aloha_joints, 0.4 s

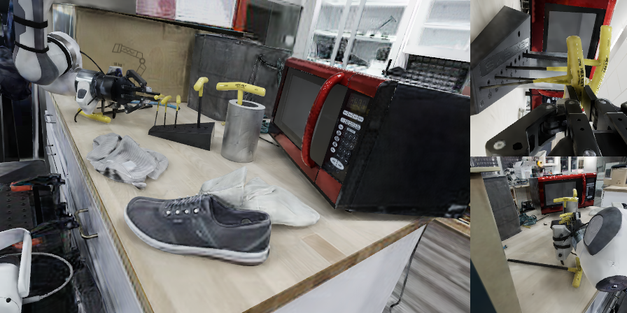R joints 25 26 26 -138 -94 79 -114, 478 153 114, 75 -66 0, 3 4 100, 13. Camera 141 -653 306, 60 71 -37, 79 -59 17
[0.430, 0.451, 0.449, -2.405, -1.639, 1.380, -1.989, 0.14]

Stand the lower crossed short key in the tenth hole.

[0.437, 0.461, 0.455, -2.450, -1.630, 1.350, -1.791, 0.01]
